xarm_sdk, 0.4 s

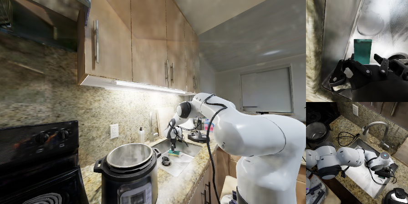R 593 -483 52, 6 -18 -98, -33 92 -19, 75. Camera 33 418 582, 70 -72 2, -72 -70 -3
arm.set_servo_cartesian([593.3, -483.3, 52.1, -169.0, -0.3, -160.3])
arm.set_gripper_position(849)

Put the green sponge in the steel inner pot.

arm.set_servo_cartesian([597.6, -488.2, 30.7, -169.1, -0.2, -160.2])
arm.set_gripper_position(846)
